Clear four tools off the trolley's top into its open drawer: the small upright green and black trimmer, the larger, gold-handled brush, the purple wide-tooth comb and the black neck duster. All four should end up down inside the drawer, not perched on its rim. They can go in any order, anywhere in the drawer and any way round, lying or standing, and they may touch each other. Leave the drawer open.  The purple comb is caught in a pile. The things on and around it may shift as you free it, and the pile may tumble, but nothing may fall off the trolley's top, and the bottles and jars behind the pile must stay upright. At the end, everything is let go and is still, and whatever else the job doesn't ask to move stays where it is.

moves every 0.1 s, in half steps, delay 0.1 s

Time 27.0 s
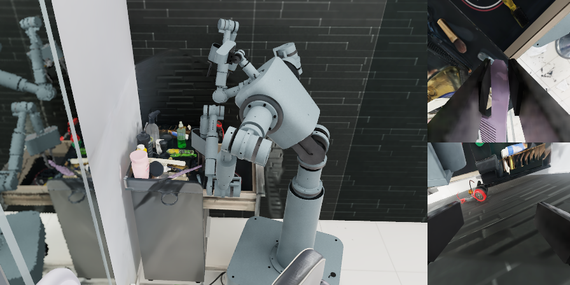C534 R509722726470595512410468531088e514725683 L495790618495600496564500424020e508766555

hold
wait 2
L516500513502494495500
L533502526503486490500
L560500546506478483500
L580500562508472476500
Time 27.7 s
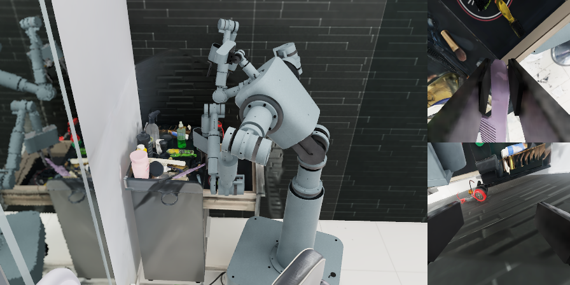C534 R509722726470595512410468531088e514725683 L501790623502600499572497430020e511765557

L592498571509468471500
L588498572507466474500
L591500573507466474500
L591500573509466471500
L589508567509464471500
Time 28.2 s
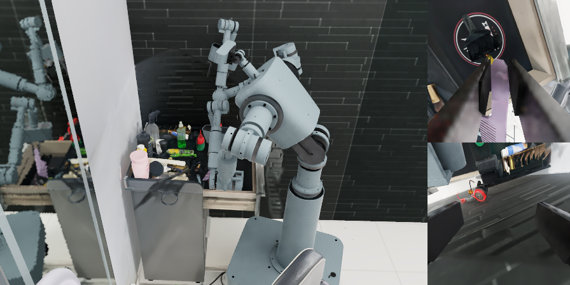C534 R509722726470595512410468531088e514725683 L524790642526596510587482453020e510763561

L584518565509464471500
L576544555504470477500
L564566547503474484500
L549590533499480492500
L535608521495486498500
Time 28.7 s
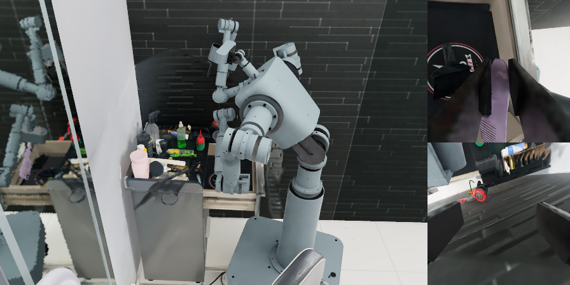C534 R509722726470595512410468531088e514725683 L544802659539588526591465479020e519766558

L524614513494488500500
L520612508496488501500
L514590503496490501500e545510488
L509568501496494500500e539506496
L508546504
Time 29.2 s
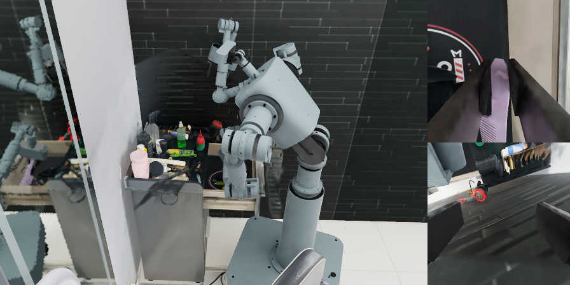C534 R509722726470595512410468531088e514725683 L549828661537589526593465489020e527769554

L504534500
L501532497
L499532498
L499532498
L500528500
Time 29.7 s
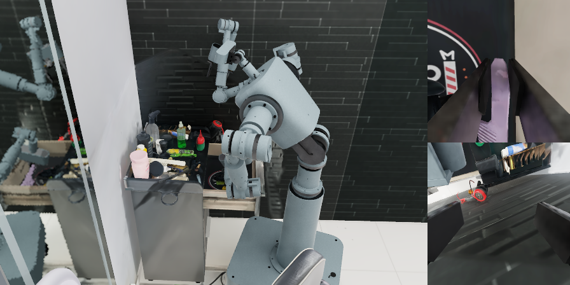C534 R509722726470595512410468531088e514725683 L549835663537589527593464491020e528769554

L499516498
L499506498
hold
hold
hold
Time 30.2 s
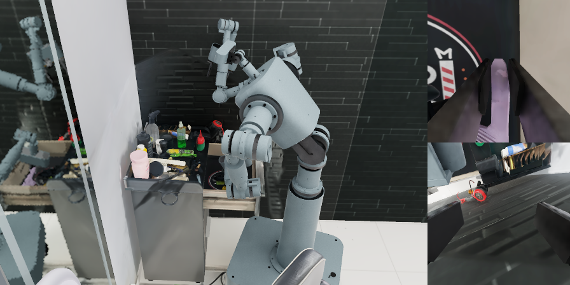C534 R509722726470595512410468531088e514725683 L549838662537589527593465490020e528769554

hold
L500500500500500500520
L500500500500500500520
L500500500500500500509
hold
hold
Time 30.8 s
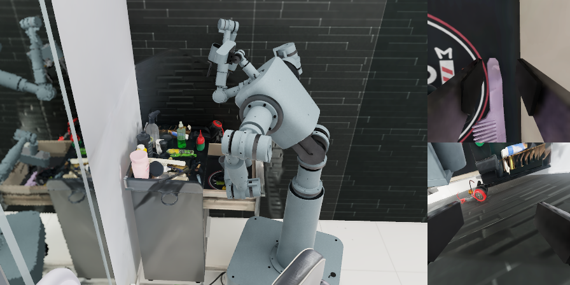C534 R509722726470595512410468531088e514725683 L549838662537589527593465490040e528769554

hold
L499480498
L497462497
L495448493
L493440488e522504496
L494426477e526506490
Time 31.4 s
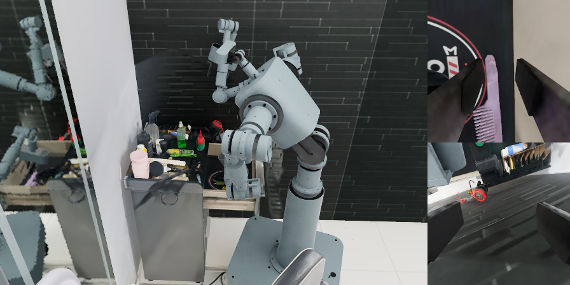C534 R509722726470595512410468531088e514725683 L548829659536590526593465490040e529770553

L496418465
L492408456
L491404448
L492410450
L493418453
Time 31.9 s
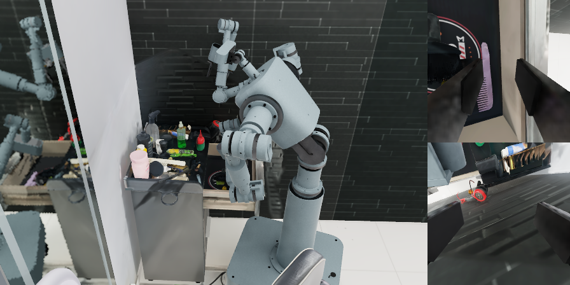C534 R509722726470595512410468531088e514725683 L545805647536590526593465490040e532771550

L496440467
L497460480
L499480492
L499494498
hold
